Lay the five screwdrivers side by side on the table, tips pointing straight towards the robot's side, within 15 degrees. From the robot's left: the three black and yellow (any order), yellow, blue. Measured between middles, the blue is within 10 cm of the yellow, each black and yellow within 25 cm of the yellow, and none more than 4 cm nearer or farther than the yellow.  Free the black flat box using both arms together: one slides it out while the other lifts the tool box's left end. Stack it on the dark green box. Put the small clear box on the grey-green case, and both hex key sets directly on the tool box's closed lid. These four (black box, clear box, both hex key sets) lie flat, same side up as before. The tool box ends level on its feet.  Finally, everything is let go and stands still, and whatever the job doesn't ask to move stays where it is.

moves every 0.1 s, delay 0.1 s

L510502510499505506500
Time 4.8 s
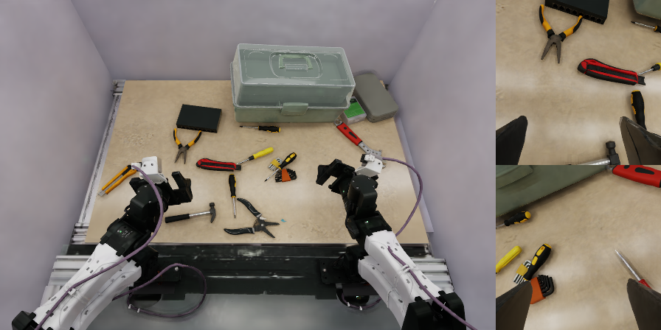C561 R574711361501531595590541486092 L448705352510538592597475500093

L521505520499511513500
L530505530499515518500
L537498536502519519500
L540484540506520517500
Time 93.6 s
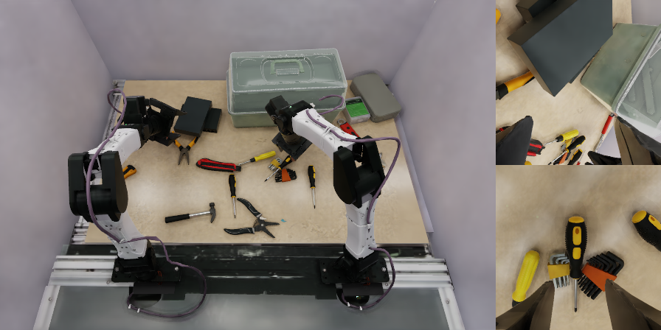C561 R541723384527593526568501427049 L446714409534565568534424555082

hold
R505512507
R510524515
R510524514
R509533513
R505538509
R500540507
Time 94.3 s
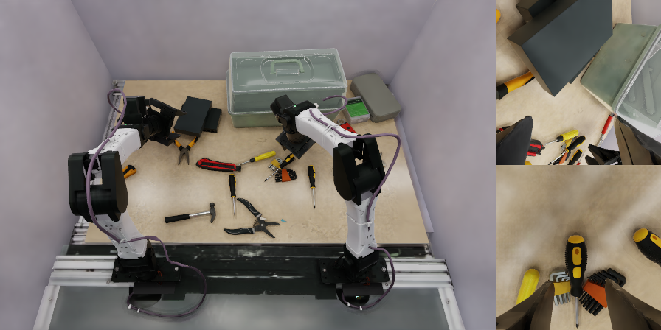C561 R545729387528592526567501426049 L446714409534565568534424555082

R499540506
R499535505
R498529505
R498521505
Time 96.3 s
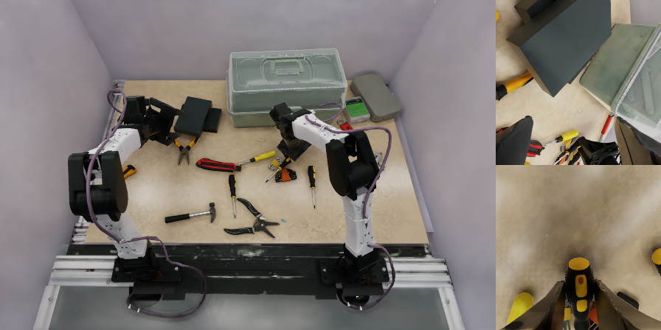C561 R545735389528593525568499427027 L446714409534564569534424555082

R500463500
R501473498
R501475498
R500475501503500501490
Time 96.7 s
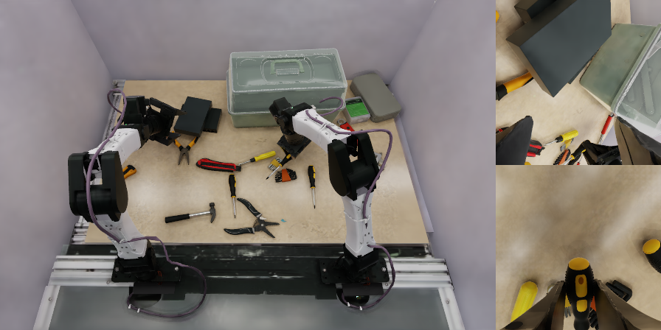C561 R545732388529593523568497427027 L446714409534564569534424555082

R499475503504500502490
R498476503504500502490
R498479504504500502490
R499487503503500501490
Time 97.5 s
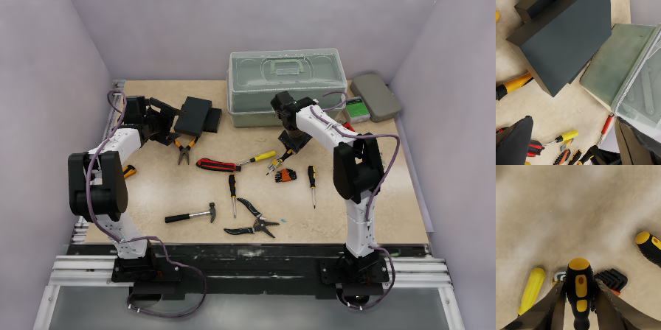C561 R545725389527592527568501427027 L446714409534564569534424555082

R501506499
R501506499
R501506499
R501506499
R501506499
R501506499
R501506499
R501506499
R500505499
R500503500
hold
R499499502
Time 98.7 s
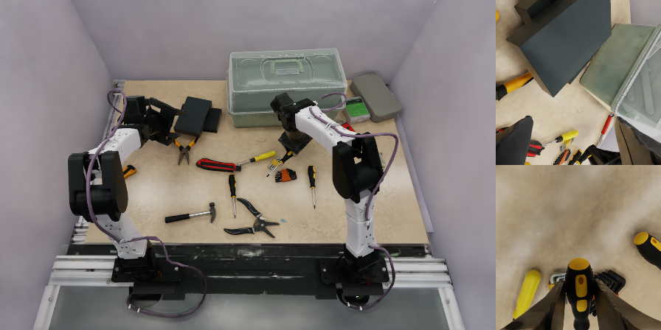C561 R545726388528593526568500427027 L446714409534564569534424555082

R499499502
hold
hold
R512498496500493500490
R524497491500486501490
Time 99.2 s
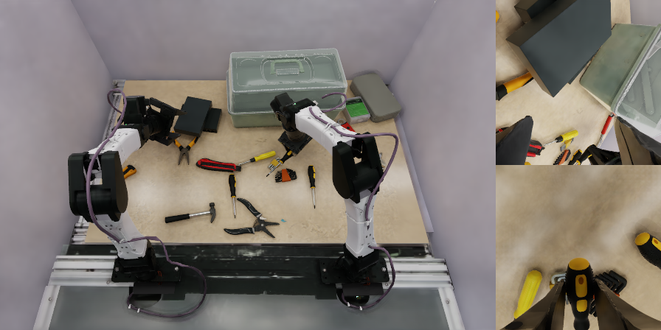C561 R545727389528592526569500427027 L446714409534564569534424555082

R534495485499479501490
R538483488501475504490
R532474495504472506490
R528476495505470507490
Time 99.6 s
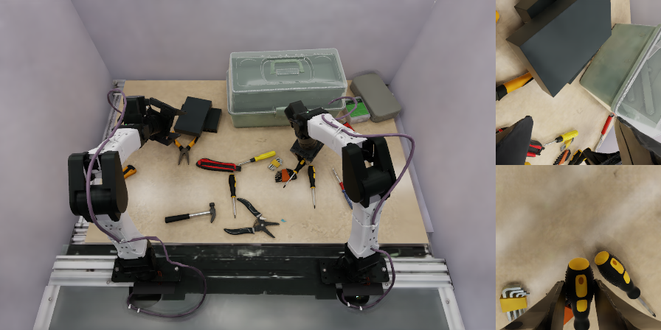C561 R559729382526593525580494440027 L446714409534564569534424555082

R527482492503469506490
R527487490502468506490
R524493492503468505490
R520499494504468505490
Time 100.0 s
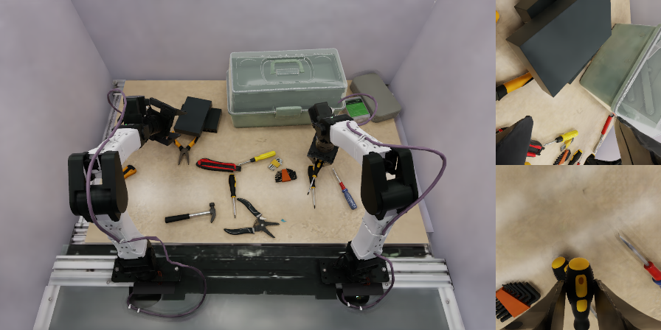C561 R571728377516595528592495461027 L446714409534564569534424555082

R513507498506469504490
R507511502508471504490
R502510506509475504490
R498506510509481504490
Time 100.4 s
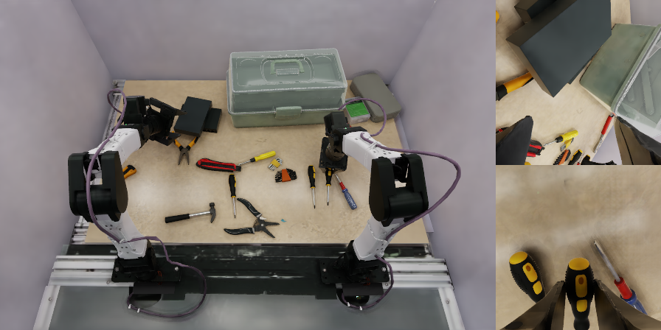C561 R577735372509595529599495484027 L446714409534564569534424555082

R496500514510486505490
R495498515509490505490
R495498512508492505490
R494499510506495504490
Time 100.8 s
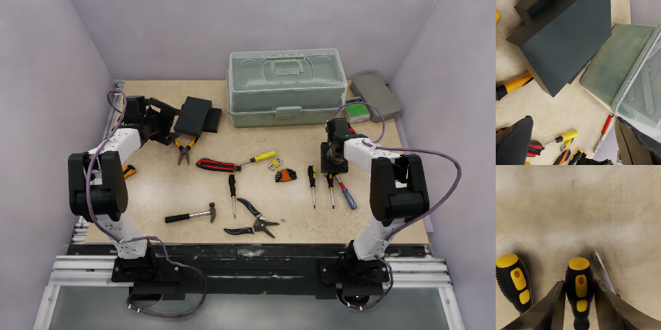C561 R578737373506594533600496494027 L446714409534564569534424555082

R494501508506496504490
R494502507505497504490
R494505506504497505490
R493502507503497505490
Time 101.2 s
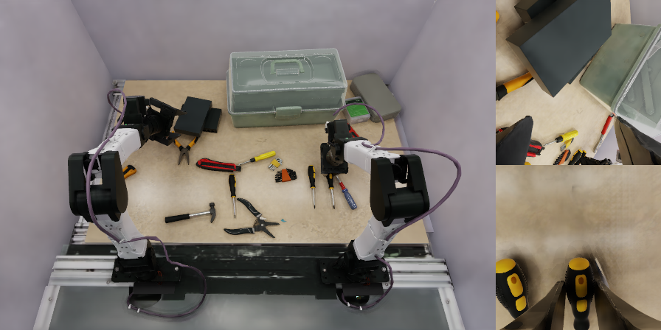C561 R578739374505593535600496495027 L446714409534564569534424555082

R494502506503497505490
R494502504502498504490
R494502503501498504517
R494502502501498504517
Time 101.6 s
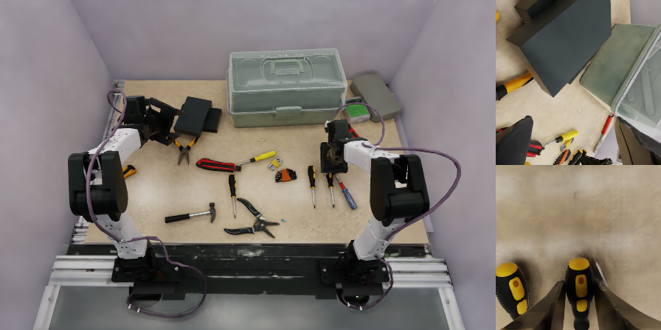C561 R578739375505593537600496496027 L446714409534564569534424555082

R494502502501498504516
R495501502501498504500
R497499502501499503500
R498499502
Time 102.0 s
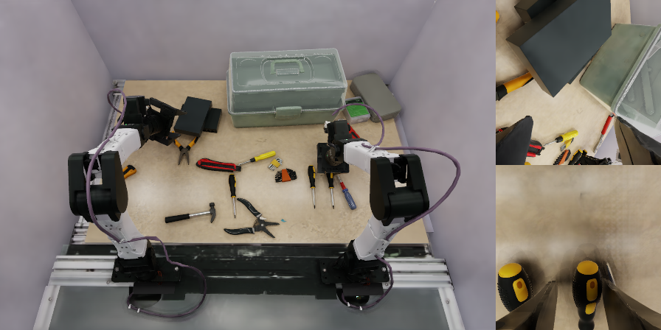C561 R576739375502593537600500497043 L446714409534564569534424555082

hold
hold
hold
hold
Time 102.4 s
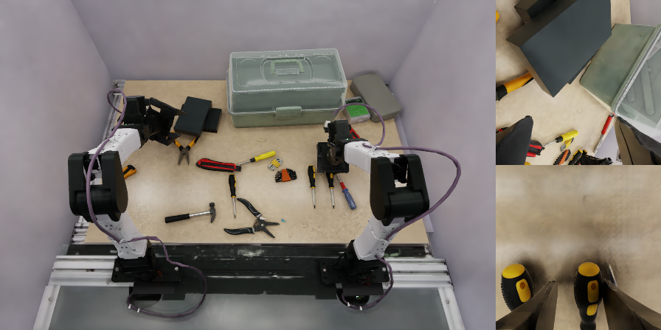C561 R576739375501593538600500497043 L446714409534564569534424555082

hold
R501482499
R501464499
R505452491495496498500
R509441487493491496500
R516449474488486495500
R521465458481483494500
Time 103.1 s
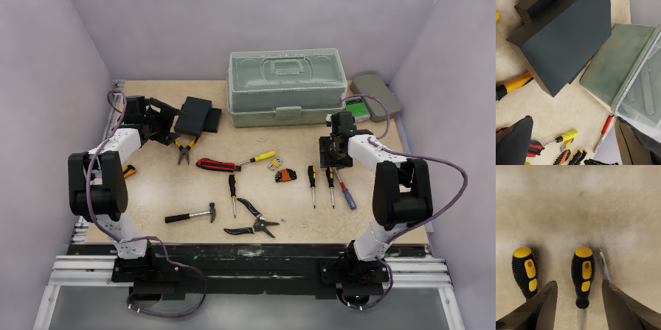C561 R578727375501594535600498503043 L446714409534564569534424555082

R524484447478482495500
R522492448478483497500
R519493455483484498500
R511491467488488499500
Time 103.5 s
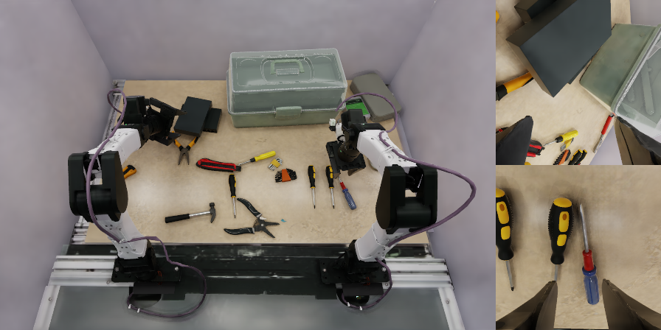C561 R585725363501599516598497517043 L446714409534564569534424555082

R508492472491489500500
R507494473491491500500
R508495474491492500500
R508495475492493500500
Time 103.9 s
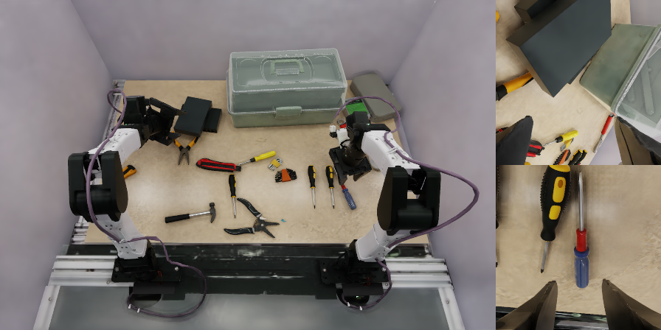C561 R588724359500600510597498526043 L446714409534564569534424555082

R506495477493494500500
R505495478493495500500
R504494479494495500500
R504494480494496500500
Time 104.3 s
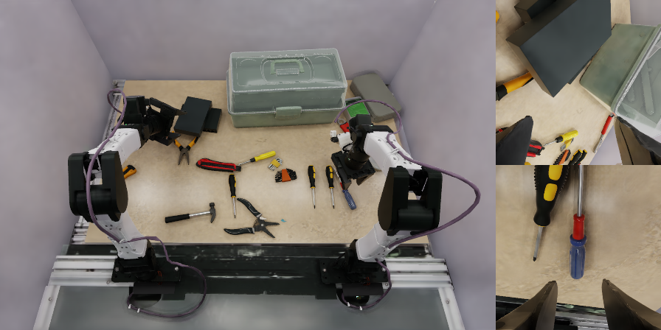C561 R589725356500600505595499530043 L446714409534564569534424555082

R504494480494496500500
R502494483495497500500
R501494485496498500500
R500494487497499500500
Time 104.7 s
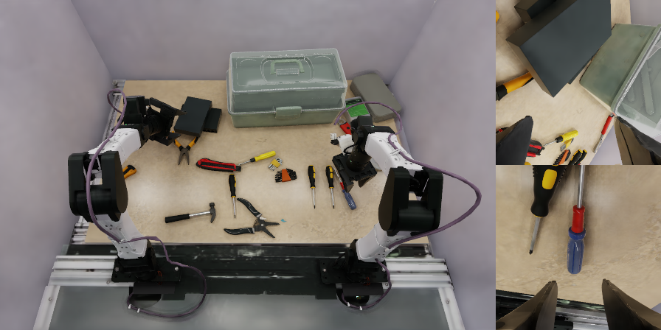C561 R590725354500600503594499534043 L446714409534564569534424555082

R500494488
R500493489
R500494489
R500494490
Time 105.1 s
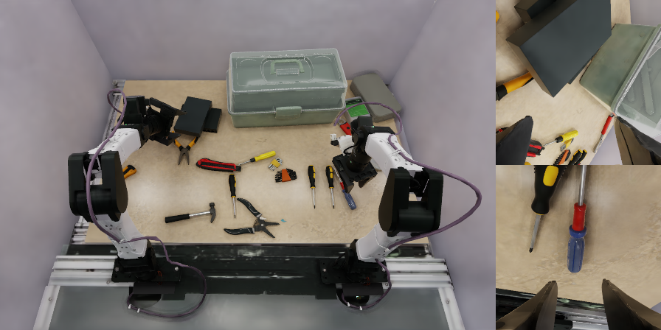C561 R590724353500600503594499534043 L446714409534564569534424555082

R500497493
R500499495
R500501498
hold
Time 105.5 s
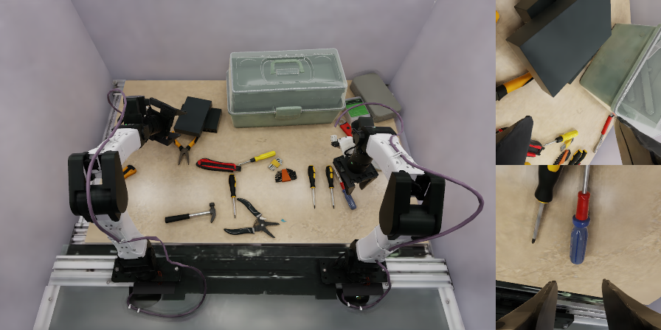C561 R590723351500600501594500534043 L446714409534564569534424555082

hold
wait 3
R501515501500504500500
R501529500500507500500
R501539500500509500500
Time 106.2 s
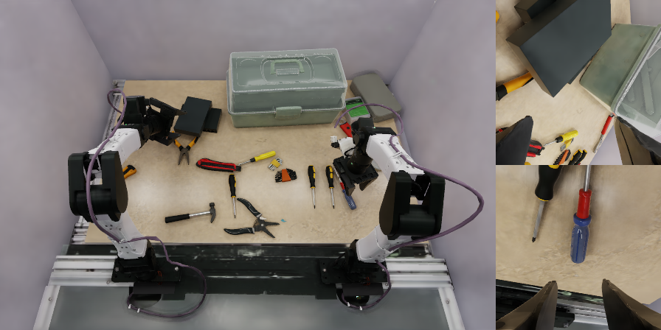C561 R591725349500600499594501533043 L446714409534564569534424555082

R500543505501510500500
R500537511503508500500
R500532514505506500500
R500525514505504500500
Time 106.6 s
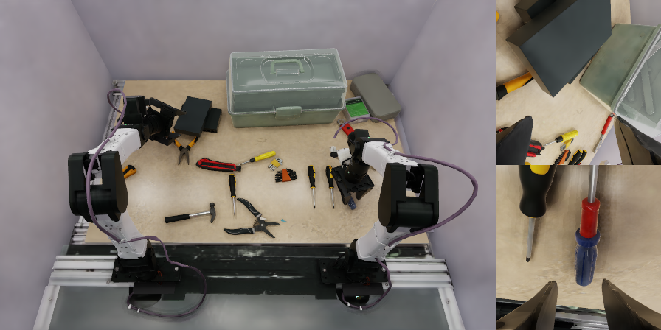C561 R591737347499600496596502528043 L446714409534564569534424555082

R500521512504504500500
R499515511504503500500
R499510509503503500500
R499506507502503500500
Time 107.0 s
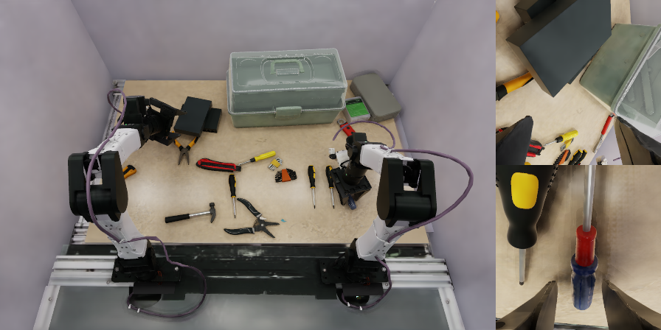C561 R591741349499600499596501528043 L446714409534564569534424555082

R499504506502503500500
R499503505501503500460
R499501505501503500460
R499501504501502500469
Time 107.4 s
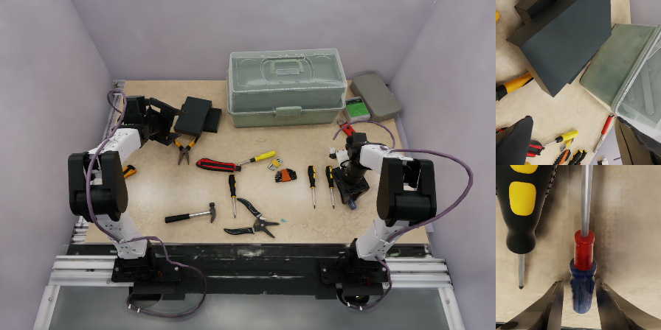C561 R591741349500600499596501526020 L446714409534564569534424555082

R499500504501501500481
R499500504501501500481
R499500504501501500481
R499499504
R499499504
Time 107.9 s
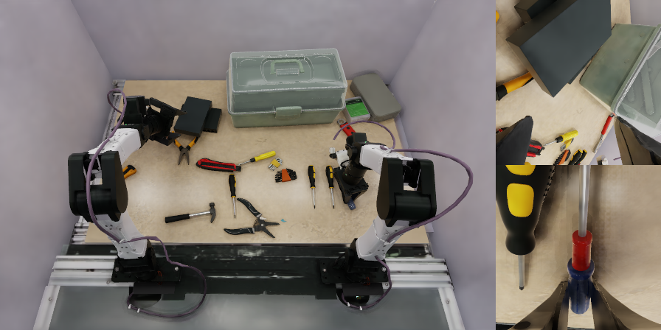C561 R591741349500600499597501526020 L446714409534564569534424555082

R499485504
R499471503
R499458503
R499448501
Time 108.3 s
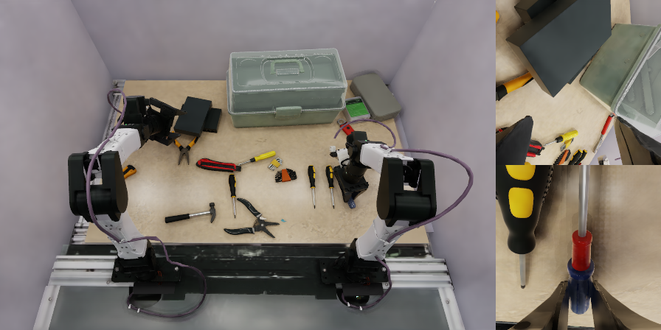C561 R591738351500600500597500525020 L446714409534564569534424555082

R499457497
R499471493
R499485490
R499491492497500500490
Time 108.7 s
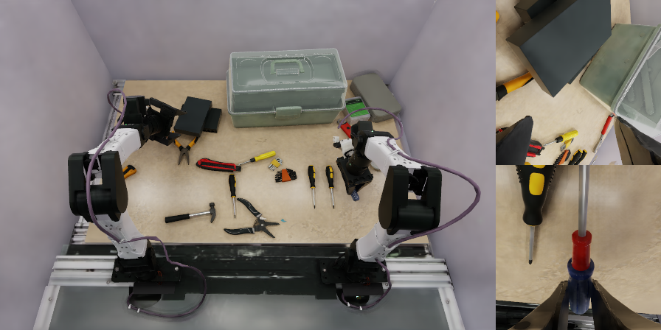C561 R591729352500600502597500525020 L446714409534564569534424555082

R500492495
R500492498
R500493501
R500494503
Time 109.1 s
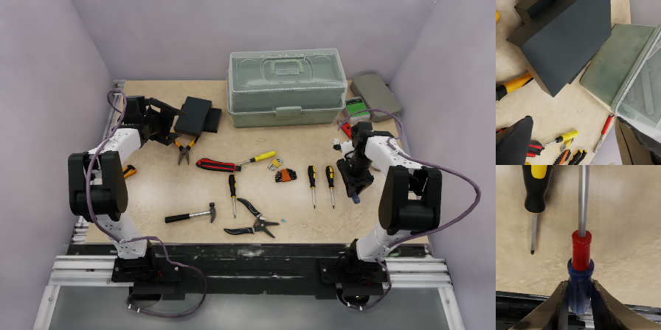C561 R591728350500600499597501525020 L446714409534564569534424555082

R500497503
hold
hold
hold
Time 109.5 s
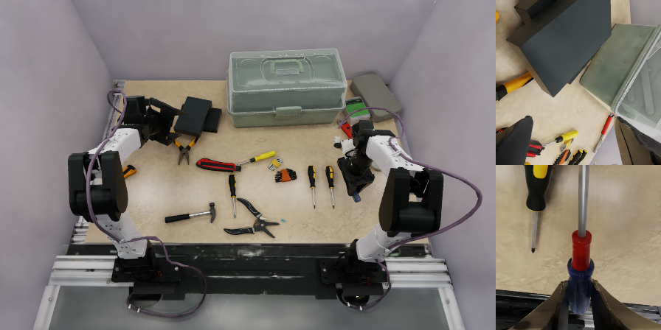C561 R591727350500600500597500525020 L446714409534564569534424555082

R508497501500492500490
R516492501500484500490
R524490502500476499490
R529490502500471499490
R529496502500468499490
R528501501499467499490
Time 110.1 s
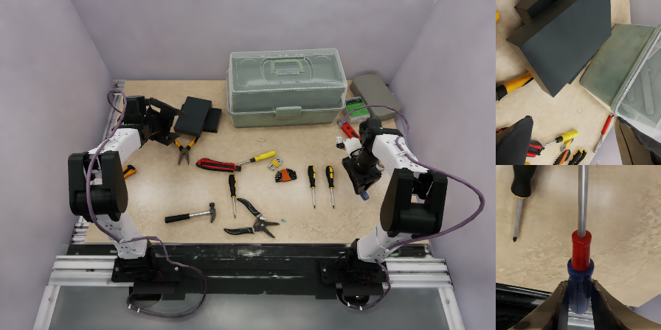C561 R598724351500600501590500543020 L446714409534564569534424555082

R524510502499466499490
R520518502499466499490
R517526501498466499490
R515532499498467499490
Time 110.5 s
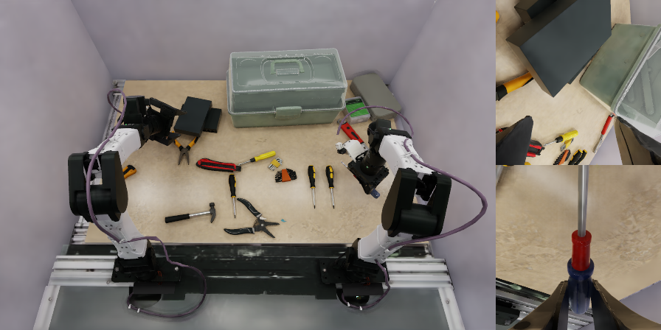C561 R603726352500600501575500566020 L446714409534564569534424555082

R512528500498474500490
R510527501499480500490
R507525502499485500490
R505525500498488500490
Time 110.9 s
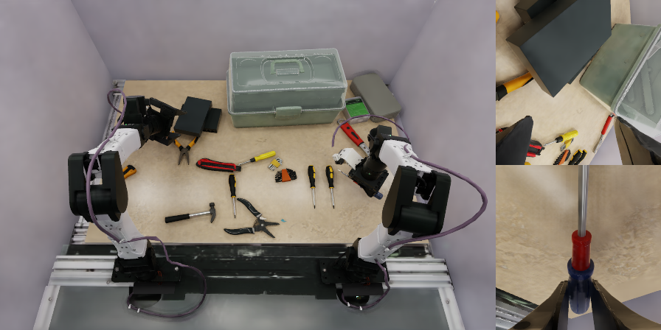C561 R606731352500600501561499579020 L446714409534564569534424555082

R503523498498491500490
R503522498498493500490
R502521497498495500490
R502521496498496500490
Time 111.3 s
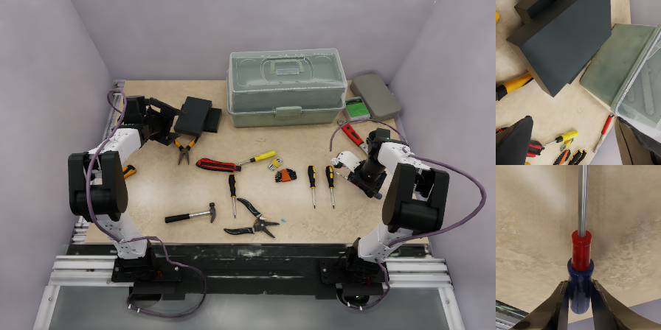C561 R607734353500600501556499583020 L446714409534564569534424555082

R502522495497497500490
R502520495497497500490
R502518495497498500490
R502515495497498500490
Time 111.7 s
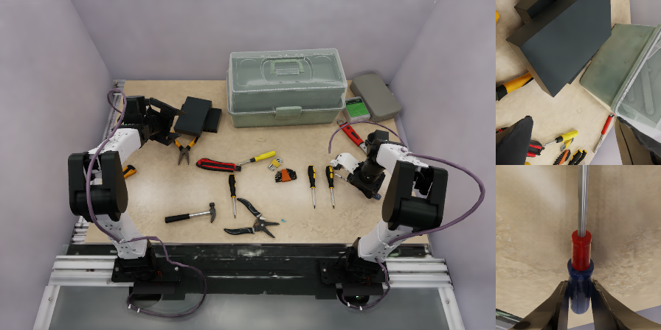C561 R607737353500600501556499583020 L446714409534564569534424555082

R501513494497498500517
R501513493497498501517
R501512493497498501516
R501512493497498501500
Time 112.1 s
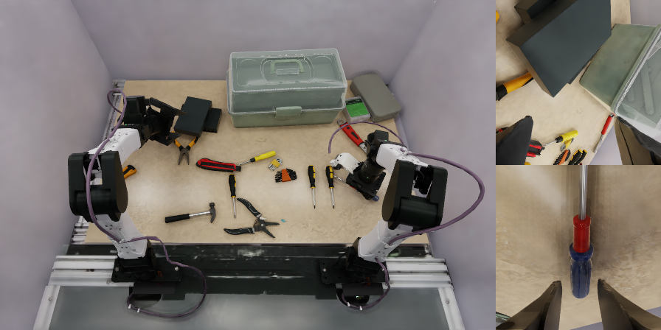C561 R607737353500600502556498583036 L446714409534564569534424555082

R500511493497498501500
R500507496
R500503499
hold
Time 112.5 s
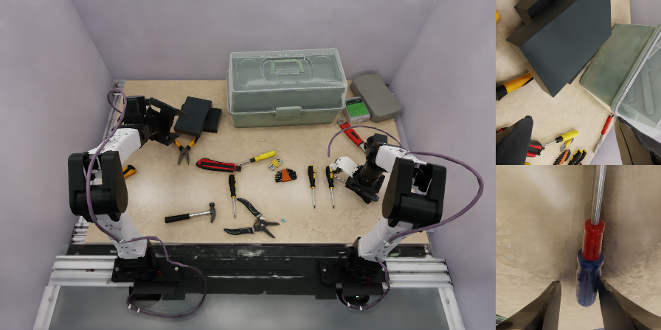C561 R607740351500600499554501584036 L446714409534564569534424555082

hold
hold
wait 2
R499483499
R499467499
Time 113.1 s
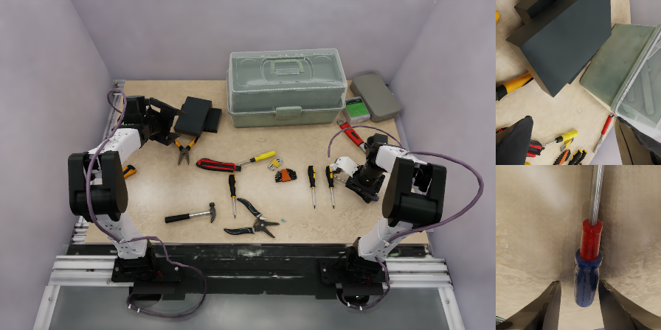C561 R607740352500600499554501584036 L446714409534564569534424555082

R500454500500509500500
R501443502502516500500
R501442500502523500500
R499446494500528500500
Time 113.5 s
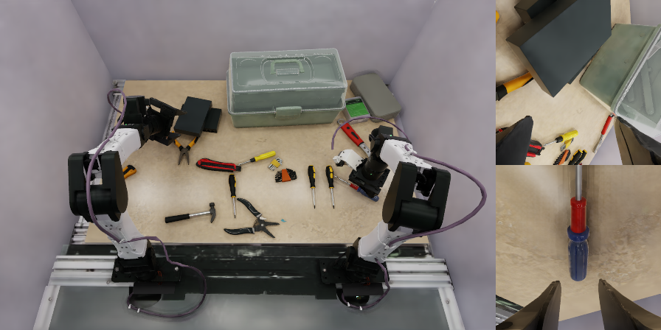C561 R608728354500600501561499580036 L446714409534564569534424555082

R498448491498530501500
R497448490498531501500
R500469491498531501500
R502490491498529501500
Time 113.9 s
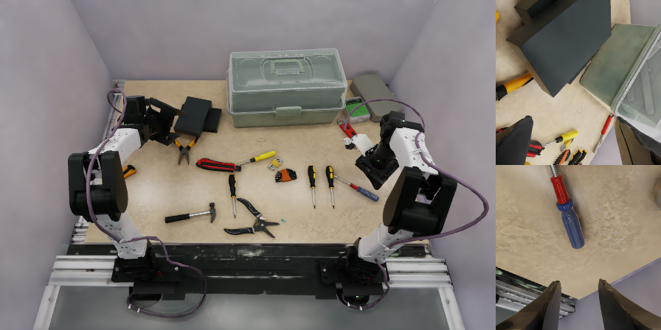C561 R609715354500600502579499562036 L446714409534564569534424555082

R502504491498524501500
R501510494499520501500
R499514495499516501500
R499514497499513500500
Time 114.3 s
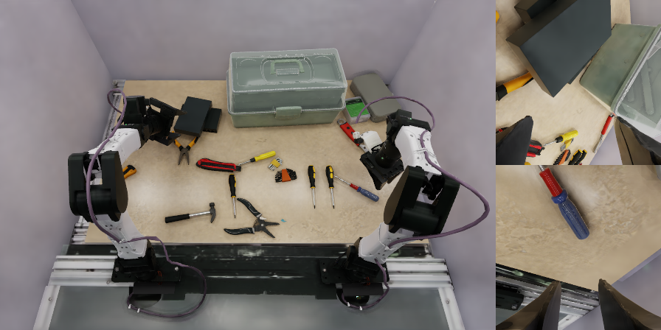C561 R610717351499600499589501546036 L446714409534564569534424555082

R499513501500512500500
R500511503501511500500
R501510503501510500500
R501510502501510500500
